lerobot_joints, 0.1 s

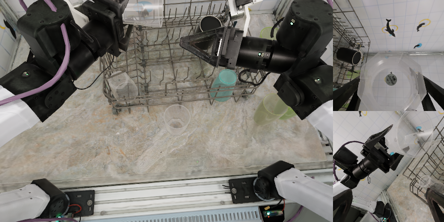R joints 20 59 56 -3 -50 43, 249 -75 369, 34 94 -7, 63 -28 -72, 96. L joints -38 73 65 4 -3 -87, 351 46 375, 82 -56 -7, 3 -8 100, 68. Camera -48 -4 686, 44 -4 -90, -8 -100 0
{"right_j1.pos": 20.0, "right_j2.pos": 58.7, "right_j3.pos": 55.9, "right_j4.pos": -2.5, "right_j5.pos": -50.1, "right_j6.pos": 43.1, "right_grip.pos": 100, "left_j1.pos": -38.4, "left_j2.pos": 72.8, "left_j3.pos": 64.6, "left_j4.pos": 4.4, "left_j5.pos": -2.7, "left_j6.pos": -87.4, "left_grip.pos": 70}

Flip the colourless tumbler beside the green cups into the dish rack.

{"right_j1.pos": 26.8, "right_j2.pos": 53.3, "right_j3.pos": 50.9, "right_j4.pos": -13.5, "right_j5.pos": -34.9, "right_j6.pos": 36.2, "right_grip.pos": 100, "left_j1.pos": -37.9, "left_j2.pos": 80.1, "left_j3.pos": 73.2, "left_j4.pos": -8.4, "left_j5.pos": -10.0, "left_j6.pos": -77.8, "left_grip.pos": 49}
